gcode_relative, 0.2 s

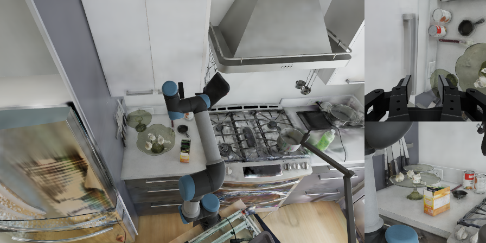R 532 7 596, 63 -27 -73, -69 25 -68, 36. Camera -434 442 1503, 59 -32 -74, -48 -88 0

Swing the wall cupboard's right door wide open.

G91 G1 X9.7 Y-0.7 Z-4.2 A-0.2 B-0.1 C0.1 S35.7
